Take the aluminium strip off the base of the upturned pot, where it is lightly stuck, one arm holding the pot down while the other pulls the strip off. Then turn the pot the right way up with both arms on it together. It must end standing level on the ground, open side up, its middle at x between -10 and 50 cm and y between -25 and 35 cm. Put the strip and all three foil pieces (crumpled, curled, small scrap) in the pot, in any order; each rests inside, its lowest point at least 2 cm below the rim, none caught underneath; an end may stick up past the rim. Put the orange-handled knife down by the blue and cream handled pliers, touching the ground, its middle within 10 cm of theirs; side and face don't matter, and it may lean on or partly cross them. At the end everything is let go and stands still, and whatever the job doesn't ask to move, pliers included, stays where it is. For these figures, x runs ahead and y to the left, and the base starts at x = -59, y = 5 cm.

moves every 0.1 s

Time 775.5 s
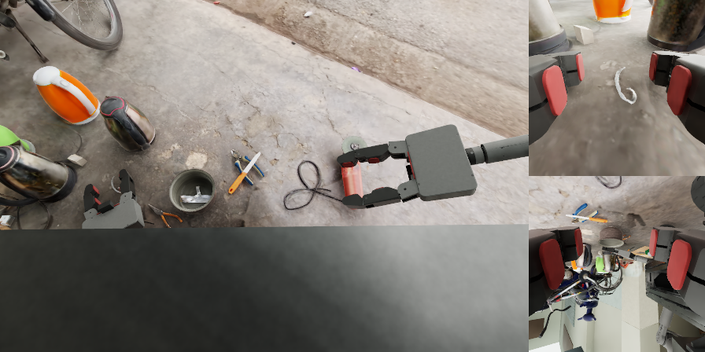C566 R562671323415553500500500400106e669575266 L350727344453535581588505548106e389630221 E500565

L500501500
L500501500
L500502501
L500502501
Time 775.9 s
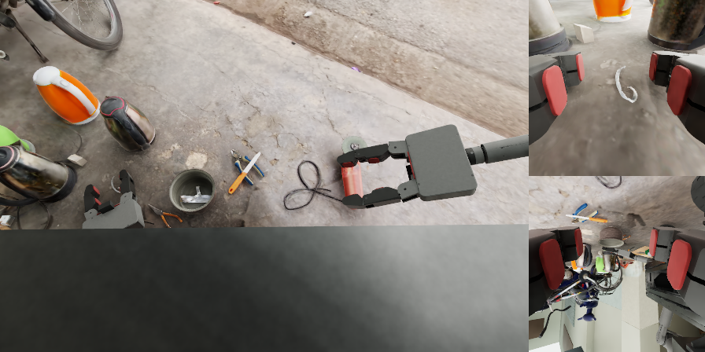C566 R562671323415553500500500400106e669575266 L350728344453535581588505548106e389630222 E500565

L500501500
L500501500
L500501500
L500500500
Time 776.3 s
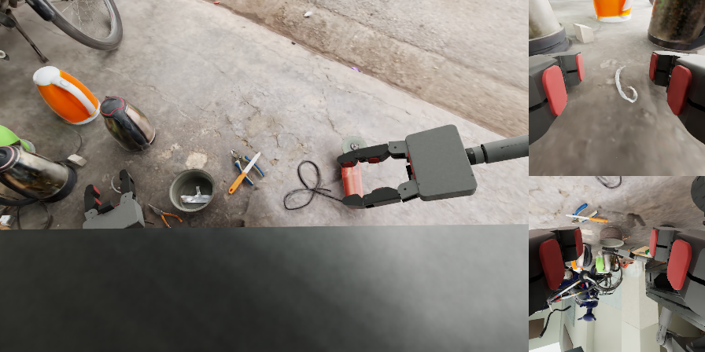C566 R562671323415553500500500400106e669575266 L350728344453534581588505548106e390630222 E500565

hold
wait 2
L500501500500500500460
L500501500500500500460
L499501500
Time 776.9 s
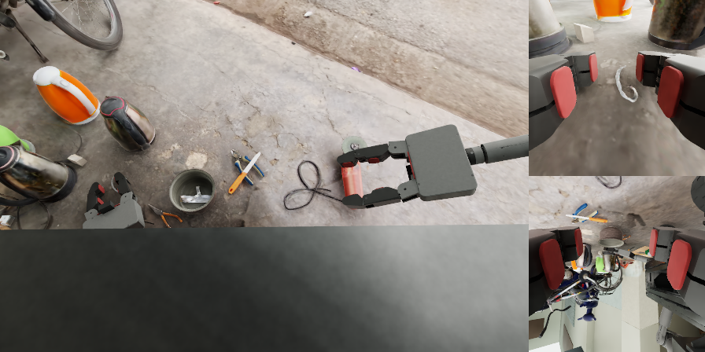C566 R562671323415553500500500400106e669575266 L349728344453534581587505548063e390630223 E500565

L500502500500500500482
L500502500501500500494
L500503500500500500513
L500500500 B500500500
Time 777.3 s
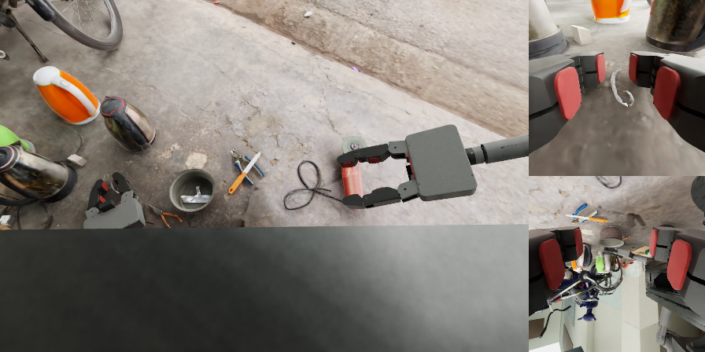C566 R562671323415553500500500400106e669575266 L350728346454534582588504548052e390630224 E500565

L500500500500500500509
L500502499
L500501500500500500515
hold
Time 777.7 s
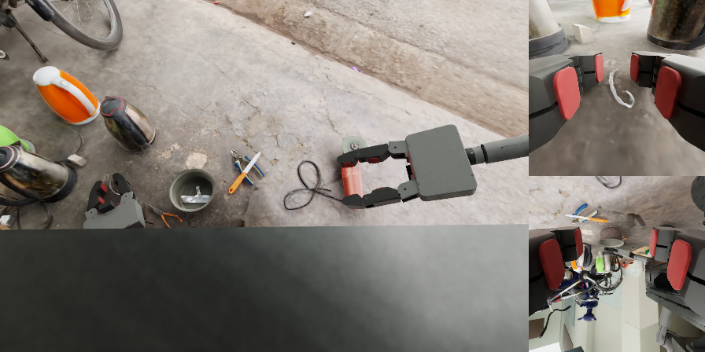C566 R562671323415553500500500400106e669575266 L350728345454534582588505548045e390630223 E500565

hold
L499500500500500500516
L499500500
L500500500500500500509
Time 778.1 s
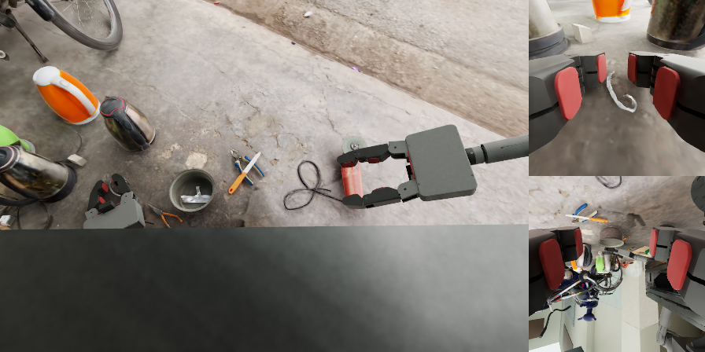C566 R562671323415553500500500400106e669575266 L350728345454534582588505548050e390630223 E500565

L500500500500500500512
hold
L500500500500500500516
hold
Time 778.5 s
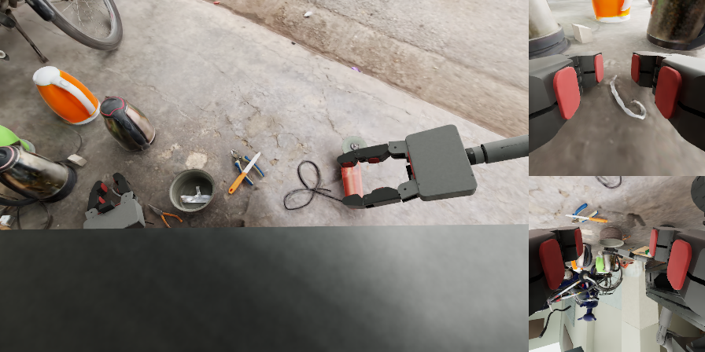C566 R562671323415553500500500400106e669575266 L350728345454534582588505548044e390630223 E500565

hold
L500500500500500500518
hold
hold
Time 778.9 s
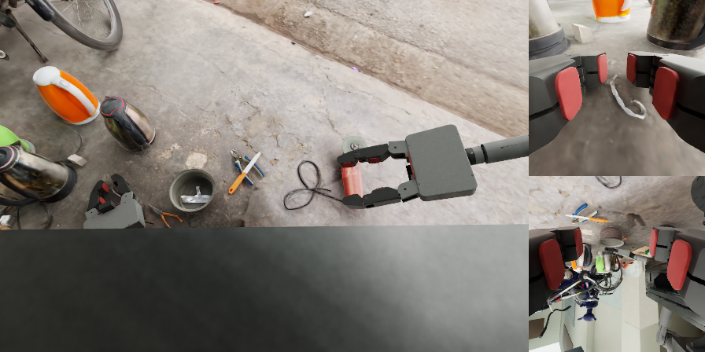C566 R562671323415553500500500400106e669575266 L350728345454534582588505548048e390630223 E500565

L500500500500500500515
hold
L500500500500500500512
hold
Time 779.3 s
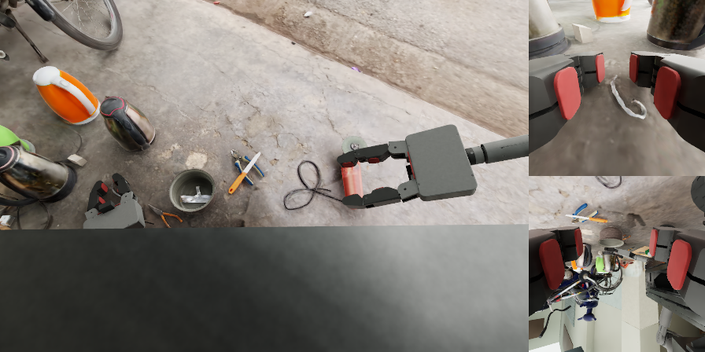C566 R562671323415553500500500400106e669575266 L350728345454534582588505548047e390630223 E500565

hold
L500500500500500500512
hold
L500500500500500500510
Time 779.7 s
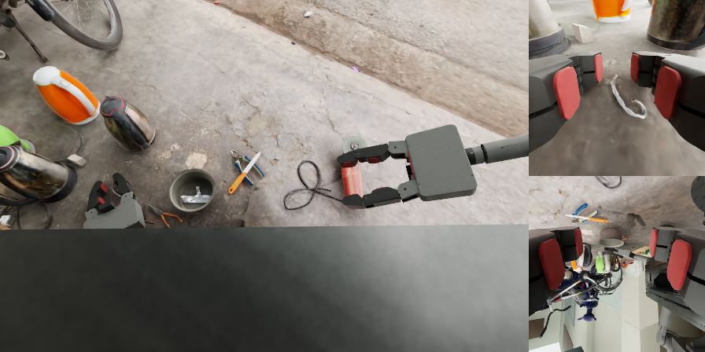C566 R562671323415553500500500400106e669575266 L350728345454534582588505548050e390630223 E500565

hold
L500499500500500500505
L500500499500500500505
hold
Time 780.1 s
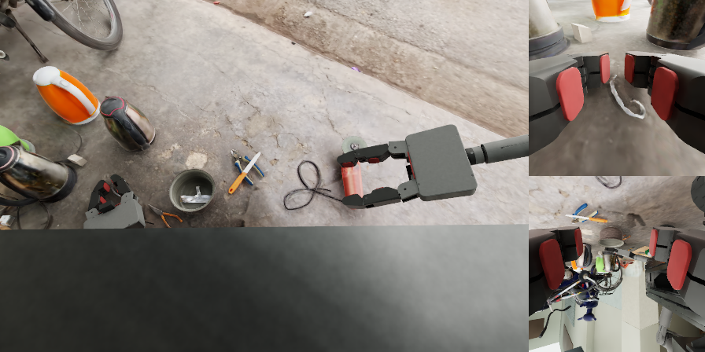C566 R562671323415553500500500400106e669575266 L350728345454534582588505548045e390630224 E500565

L500500500500500500513
hold
L500499500500500500507
hold
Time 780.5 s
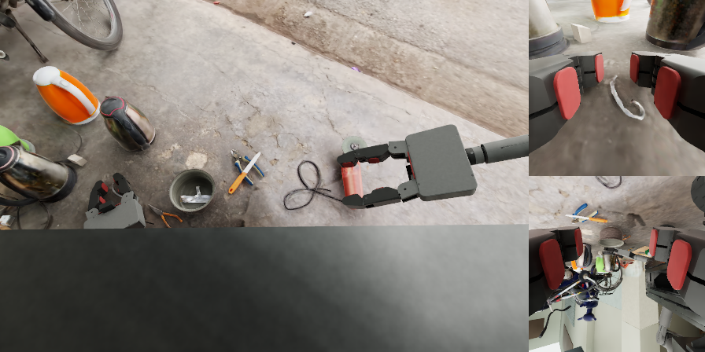C566 R562671323415553500500500400106e669575266 L350728345454534582588505547043e390630224 E500565

hold
L500500500500500500518
hold
L500500500500500500508
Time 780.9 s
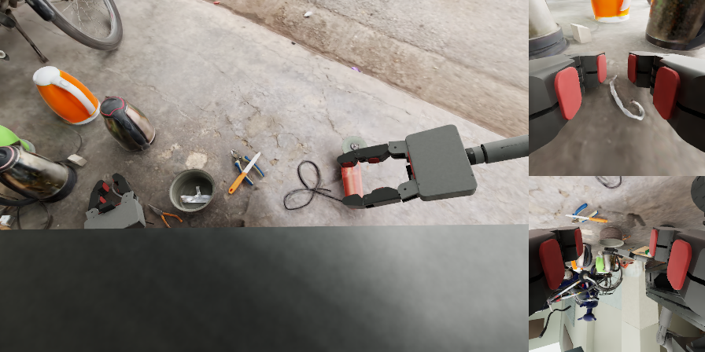C566 R562671323415553500500500400106e669575266 L350728345454534582588504547050e390630224 E500565

L500500500500500500512
hold
L500500500500500500513
L500496500500500500540
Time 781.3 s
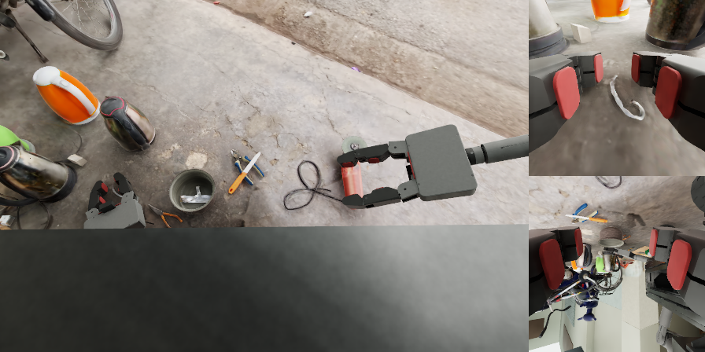C566 R562671323415553500500500400106e669575266 L350728345454534582588504548067e390630223 E500565

L500493500500500500540
L500495500500500500531
L499499499500500500515
hold
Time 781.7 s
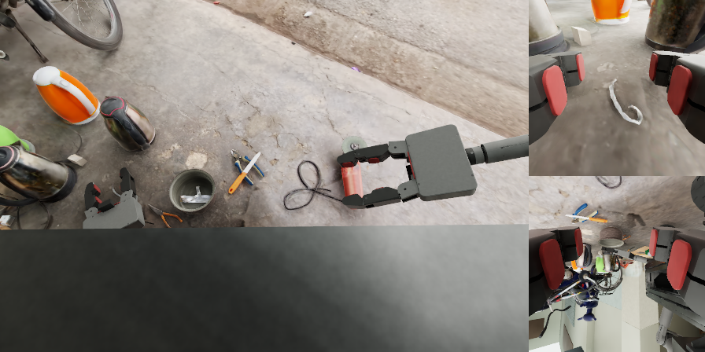C566 R562671323415553500500500400106e669575266 L350726345454534582588504548106e389630221 E500565

hold
hold
L502499495
L504499489
L504500485
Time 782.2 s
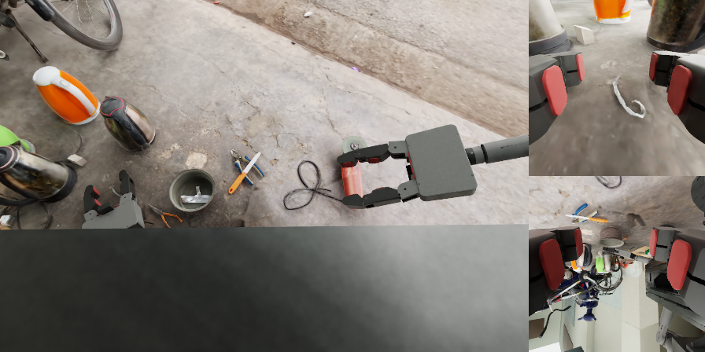C566 R562671323415553500500500400106e669575266 L350726343454534582588504548106e389629220 E500565

L504499486
L504499487
L504499488
L504500489
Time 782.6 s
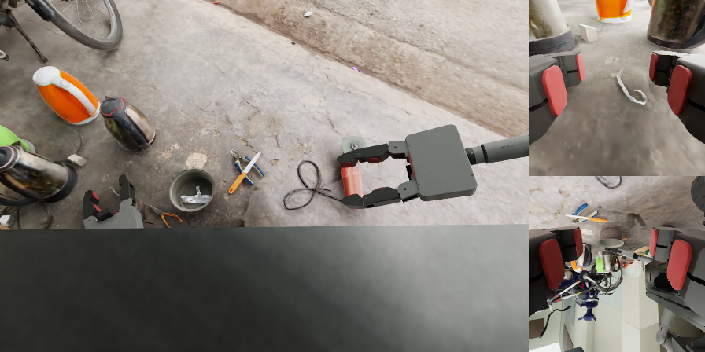C566 R562671323415553500500500400106e669575266 L352726337453534582588504548106e390629215 E500565

L503500490
L502499494
L501500494
L502501493
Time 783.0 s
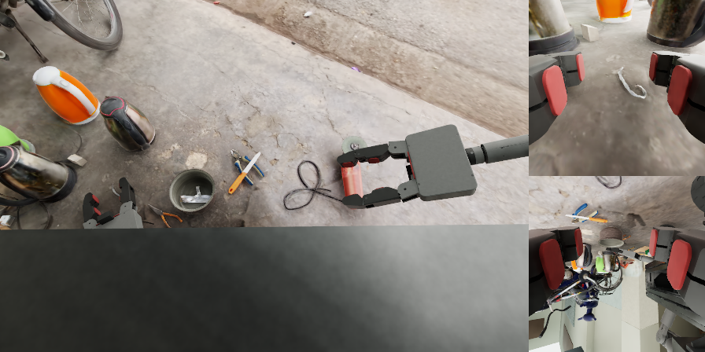C566 R562671323415553500500500400106e669575266 L353726334453534582588504548106e390628213 E500565

L502501493
L502500494
L502500494
L502501495
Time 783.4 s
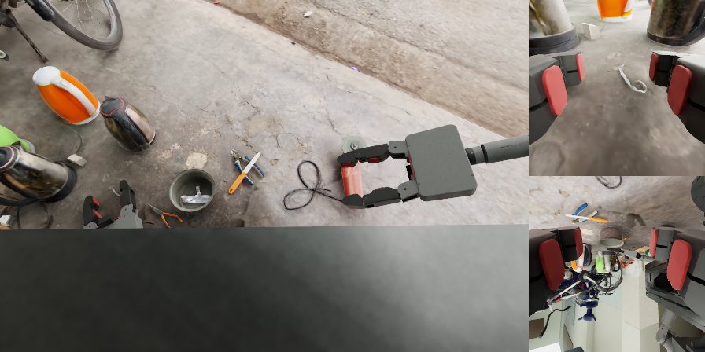C566 R562671323415553500500500400106e669575266 L354726332453534582588504548106e390628212 E500565

L501501496
L501500496
L502500496
L502501496
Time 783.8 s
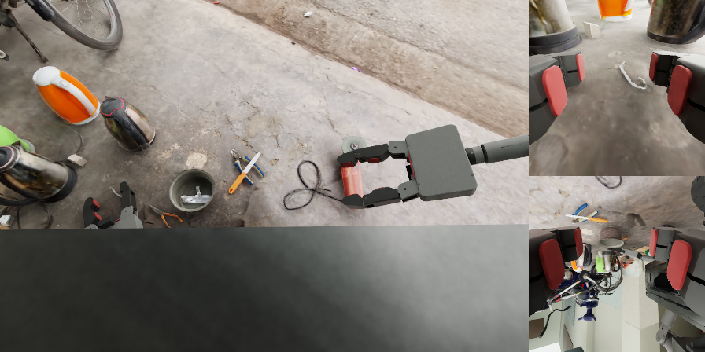C566 R562671323415553500500500400106e669575266 L354726330453534582588504548106e391628211 E500565

L501500497
L501500497
L501501496
L501500496
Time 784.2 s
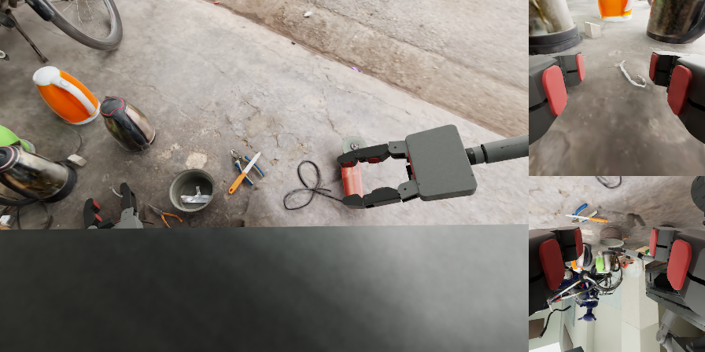C566 R562671323415553500500500400106e669575266 L355726329453534582588504548106e391628211 E500565

L501500497
L501500497
L501500498
L500502499
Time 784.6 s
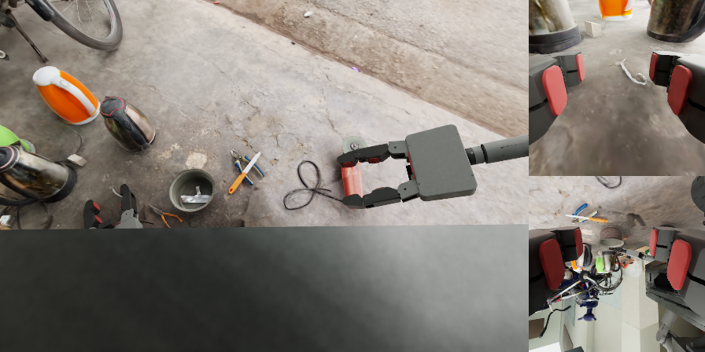C566 R562671323415553500500500400106e669575266 L355726328454534582588504548106e391628210 E500565

L500502500
hold
hold
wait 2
L499500502
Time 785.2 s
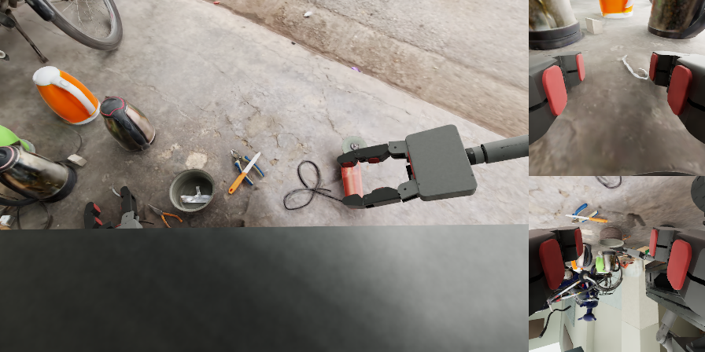C566 R562671323415553500500500400106e669575266 L355728326454534582588505548106e391628210 E500565

L499500504
L498500503
L498500502
hold
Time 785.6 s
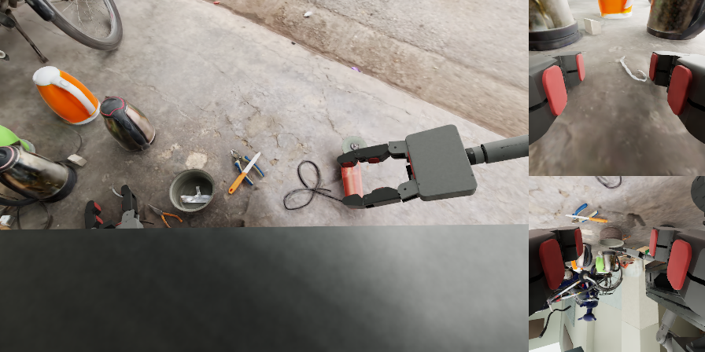C566 R562671323415553500500500400106e669575266 L355728328454534582588504548106e391628211 E500565

L498501499
L497501498
L497500499
L497500499
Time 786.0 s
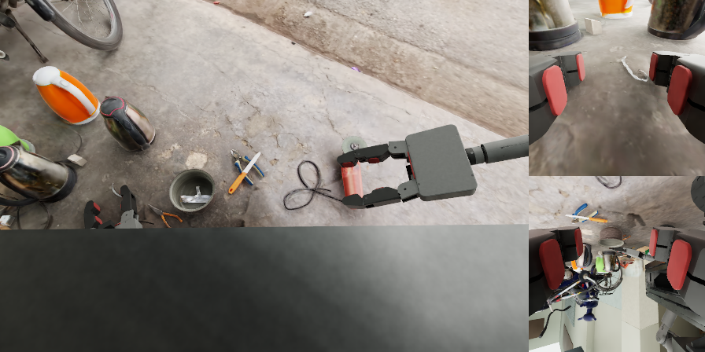C566 R562671323415553500500500400106e669575266 L354728328454534582588504548106e391628211 E500565

L497500498
L497500498
L497500498
L498500498
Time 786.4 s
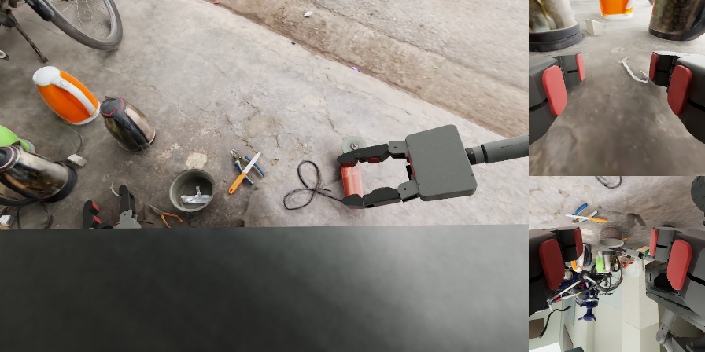C566 R562671323415553500500500400106e669575266 L353727328454534582588504548106e390628211 E500565

L498500498
L497500498
L497500498
L498500498
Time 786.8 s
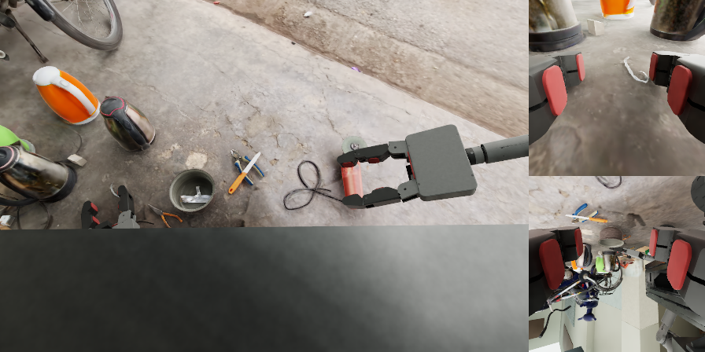C566 R562671323415553500500500400106e669575266 L352728327454534582588504548106e389628211 E500565

hold
hold
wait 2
L498500498
L496500497
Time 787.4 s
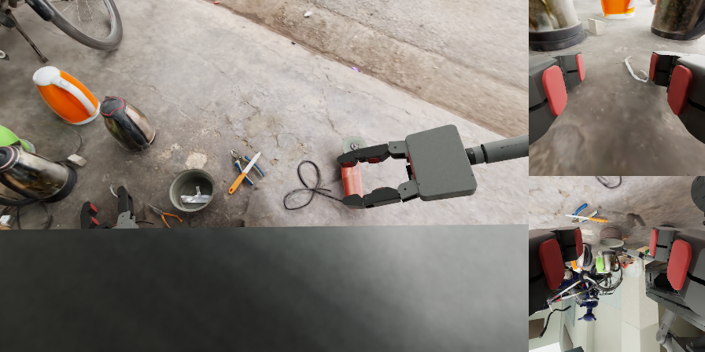C566 R562671323415553500500500400106e669575266 L352728326454534582588504548106e389627211 E500565

L496500498
L497500498
L497500497
L497499497
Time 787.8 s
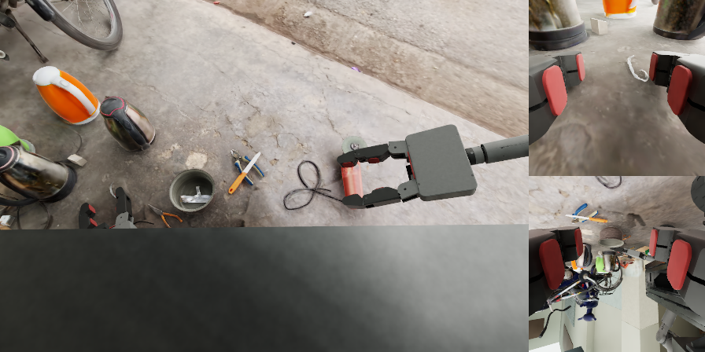C566 R562671323415553500500500400106e669575266 L350728325454534582588504548106e388627210 E500565

L497499498
L497500498
L497500498
L497500498
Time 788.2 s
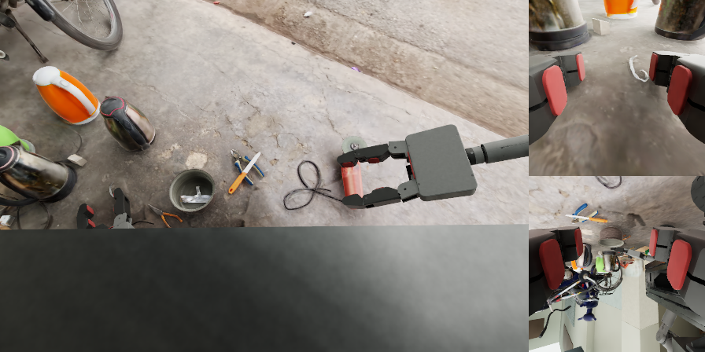C566 R562671323415553500500500400106e669575266 L349728324454534582588504548106e387627210 E500565

L497500498
hold
L498500498
L498500498
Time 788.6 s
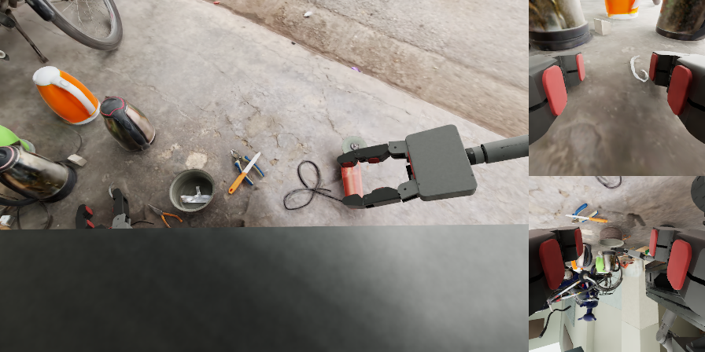C566 R562671323415553500500500400106e669575266 L348728324454534582588504548106e387627209 E500565

L498500498
L498500498
hold
hold
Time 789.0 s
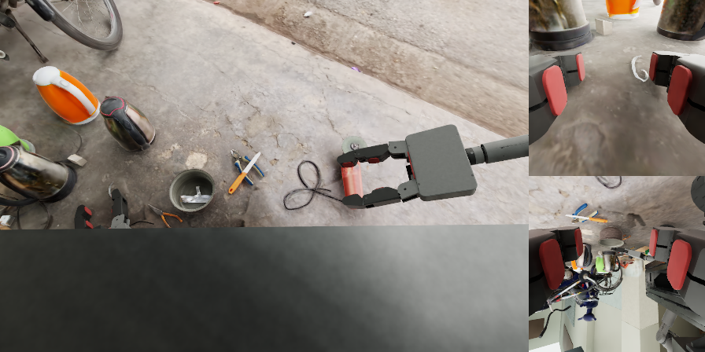C566 R562671323415553500500500400106e669575266 L348727323454534582588504548106e387626209 E500565

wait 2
L503499504
L507498507
L503498510
L498498512
L495499512
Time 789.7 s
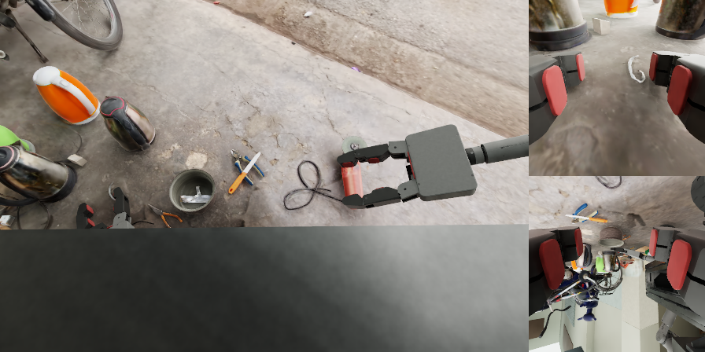C566 R562671323415553500500500400106e669575266 L348728326454535582588504548106e387627210 E500565

L497499508
L497500507
L496500508
L496500508
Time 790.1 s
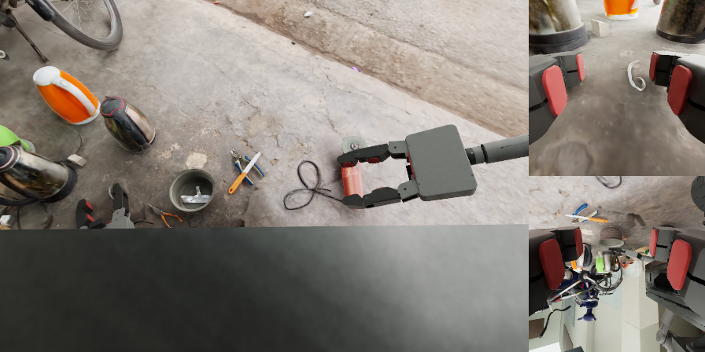C566 R562671323415553500500500400106e669575266 L347727329454534582588504548106e386627212 E500565

L496500507
L496500507
L497500506
L498501503
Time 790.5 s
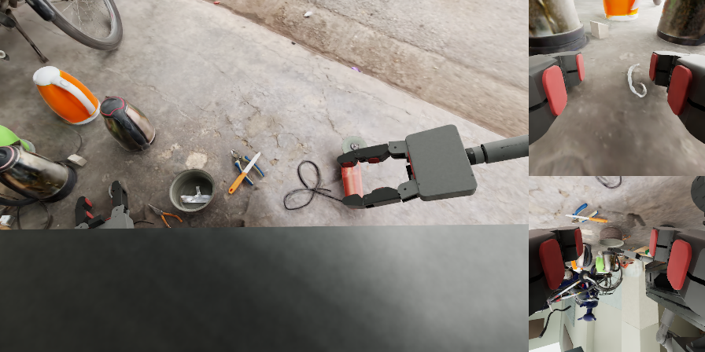C566 R562671323415553500500500400106e669575266 L345727332454534582588504548106e385627213 E500565

L497502501
L496501499
L496500499
L497500498
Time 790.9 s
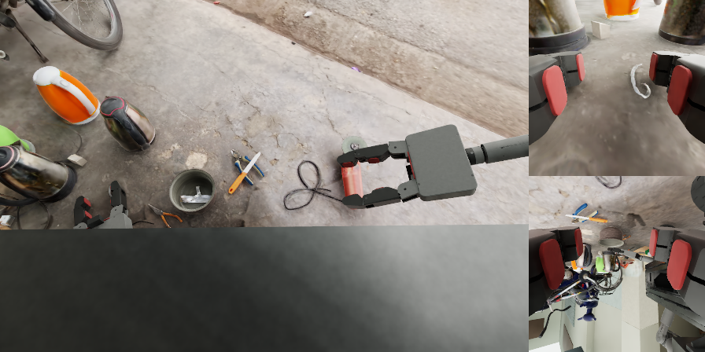C566 R562671323415553500500500400106e669575266 L344728332454534582588504548106e385627214 E500565

L497500498
L497500498
L497500499
L497500499
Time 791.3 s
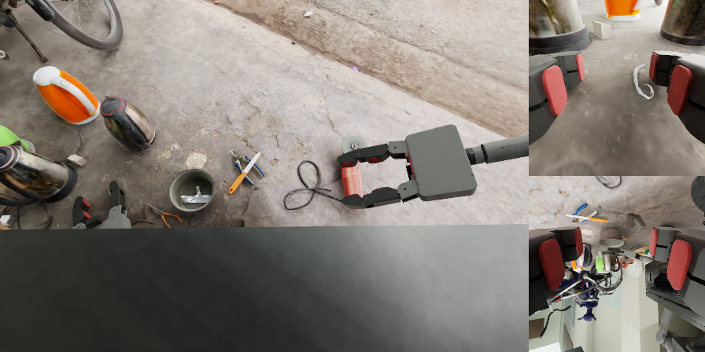C566 R562671323415553500500500400106e669575266 L343728332454534582588504548106e384627214 E500565

L497500499
L497499499
L497499498
L498500499
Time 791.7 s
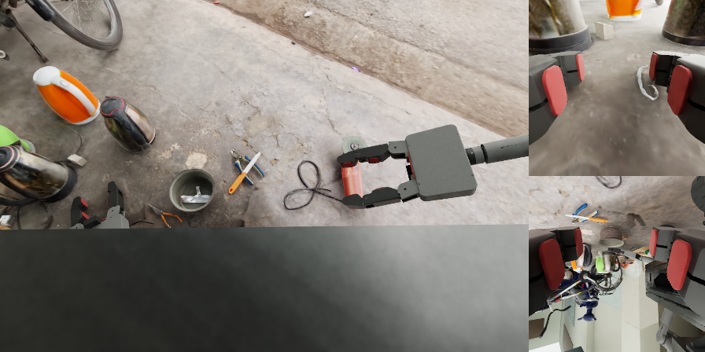C566 R562671323415553500500500400106e669575266 L342728331454534582588504548106e383627214 E500565

L498500499
L497500499
L496500498
L498499499
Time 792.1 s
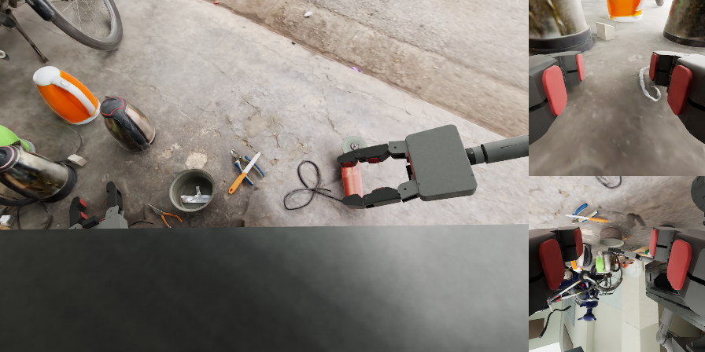C566 R562671323415553500500500400106e669575266 L341727331454534582588504548106e383627214 E500565

hold
hold
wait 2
L504499502
L507499503
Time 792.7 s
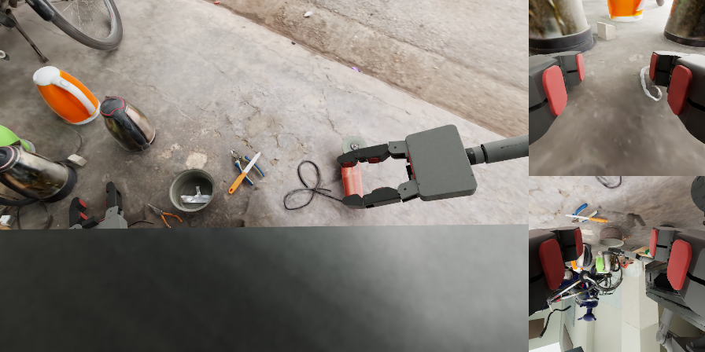C566 R562671323415553500500500400106e669575266 L341727331454534582588504548106e383627213 E500565

L507498504
L508498503
L505499502
L504500502
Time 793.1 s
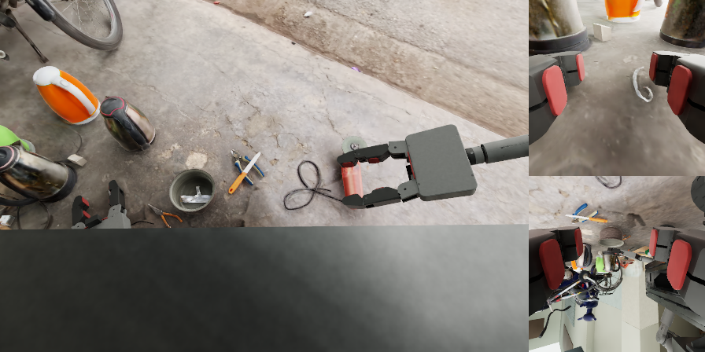C566 R562671323415553500500500400106e669575266 L343727332454534582588504548106e384627213 E500565

L504500503500502500500
L505500503
L505499503500502500500
L504499503500502500500
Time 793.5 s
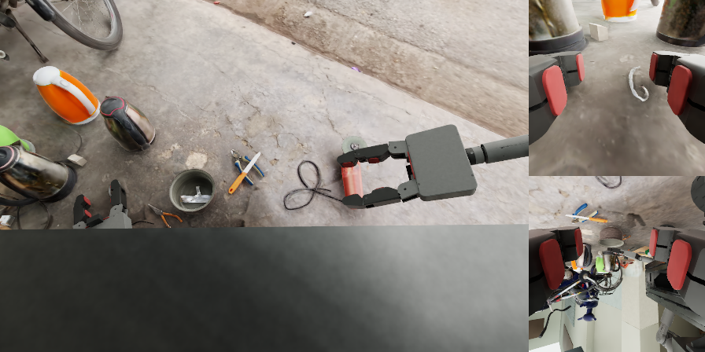C566 R562671323415553500500500400106e669575266 L345727333456534583589504546106e384627213 E500565

L504500503500502500500
L504500502
L503499502500502500500
L503499502
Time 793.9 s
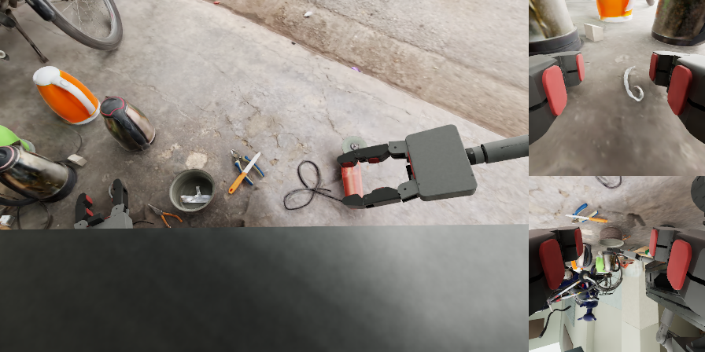C566 R562671323415553500500500400106e669575266 L346727334458534584590504544106e383627213 E500565

L503500502
L503500502500501500500
L503499502500502500500
L503499502
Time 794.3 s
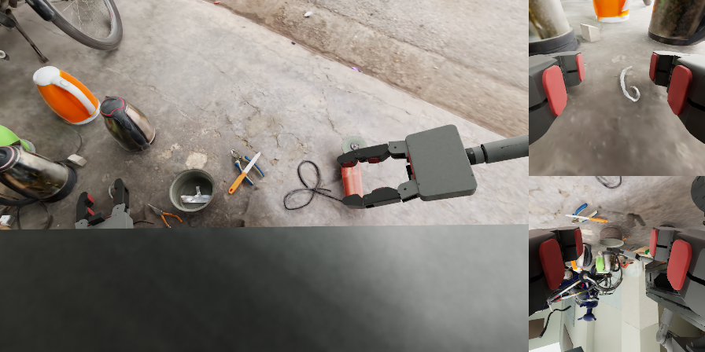C566 R562671323415553500500500400106e669575266 L347726335459534585591505542106e382627213 E500565

L503500502500502500500
L503500502
L502500501
L500502500
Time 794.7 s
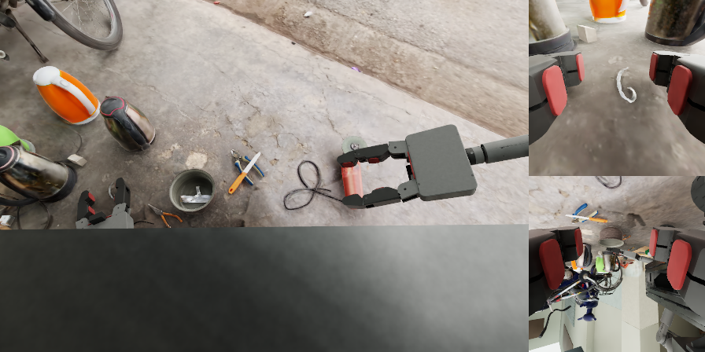C566 R562671323415553500500500400106e669575266 L349726336461534586591504540106e382627213 E500565

hold
hold
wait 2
L501500500
L500501500
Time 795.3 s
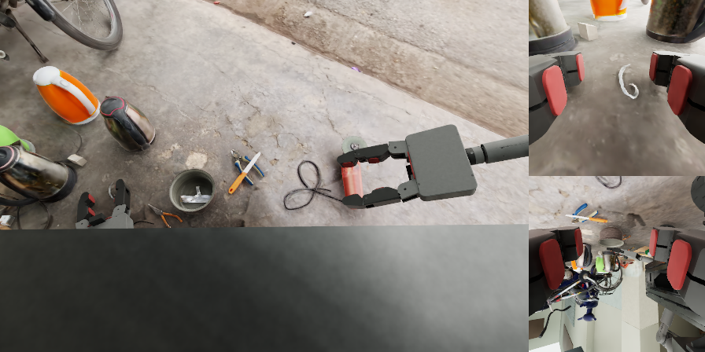C566 R562671323415553500500500400106e669575266 L348727335461534585591505540106e382627213 E500565

hold
L500501500
L500501500
L500502500
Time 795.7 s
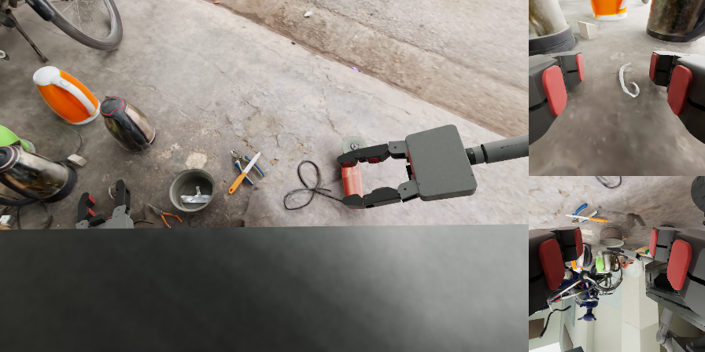C566 R562671323415553500500500400106e669575266 L348728334461535585591505540106e382627214 E500565

hold
L500501500
L500502500
hold
